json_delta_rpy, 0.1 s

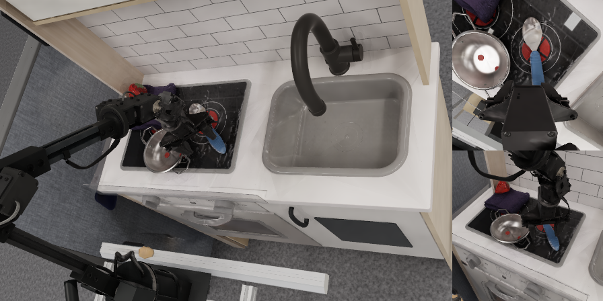R 281 -15 116, 7 7 -100, 60 -80 -2, 47. Camera 11 -500 764, 31 52 -80, 21 -86 -47

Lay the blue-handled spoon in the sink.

{"arm": {"position": {"x": 2.4, "y": -1.0, "z": -1.4}, "rotation": {"roll": 0.0, "pitch": -0.5, "yaw": 2.1}, "grip": 0.82}}
